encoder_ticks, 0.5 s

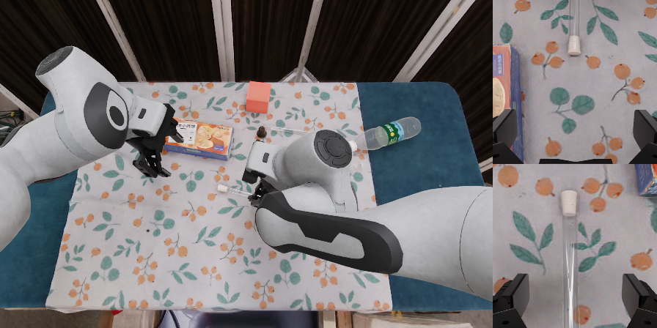R joints -51 24 66 -145 -10 165 -100, 467 -43 111, 10 35 -93, 97 -26 0, 67. L joints -10 7 7 -128 -28 127 75, 511 163 183, -9 -35 -93, -97 23 1, 85. Camera 235 -23 852, 36 1 -93, 2 -100 0
1467,2317,2798,397,1936,3926,913,67,1940,2130,2132,593,1734,3492,2896,85

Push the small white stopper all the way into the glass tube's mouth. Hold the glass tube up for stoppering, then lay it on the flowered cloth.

1406,2307,2855,388,1952,3896,886,85,1940,2130,2132,593,1734,3492,2896,85
